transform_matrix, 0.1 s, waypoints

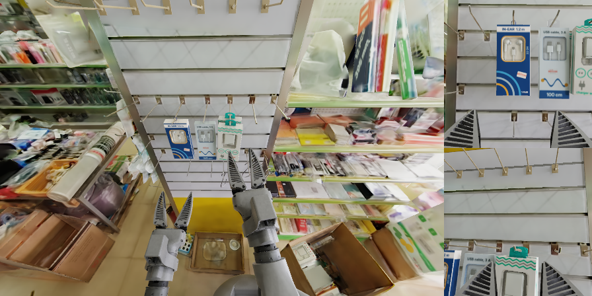R 542 133 1566, 94 19 29, 18 -98 5, 56. L 503 355 1394, 99 1 12, 1 -100 -1, 94. Camera 196 177 1901, 75 3 -66, 2 -100 -1
right matrix: -0.297 0.183 0.937 0.542 -0.007 -0.982 0.189 0.133 0.955 0.049 0.293 1.566; gripper: 0.056
left matrix: -0.122 0.012 0.992 0.503 -0.007 -1.000 0.011 0.355 0.992 -0.006 0.123 1.394; gripper: 0.094

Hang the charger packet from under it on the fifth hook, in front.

right matrix: -0.293 0.180 0.939 0.543 -0.008 -0.983 0.185 0.130 0.956 0.047 0.289 1.567; gripper: 0.058
left matrix: -0.118 0.012 0.993 0.503 -0.008 -1.000 0.011 0.355 0.993 -0.007 0.118 1.394; gripper: 0.096
